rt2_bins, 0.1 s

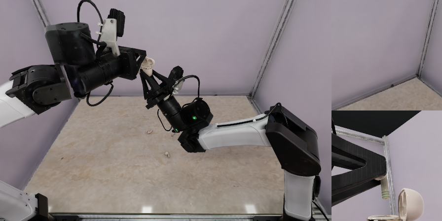R 287 48 427, 50 56 66, 79 -60 -9, 23. L 292 65 488, 84 -54 -6, -53 -84 9, 18. Camera -153 -16 674, 75 2 -67, 1 -100 -2

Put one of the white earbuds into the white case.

0 128 129 128 128 128 130 255 128 129 126 129 131 128 246
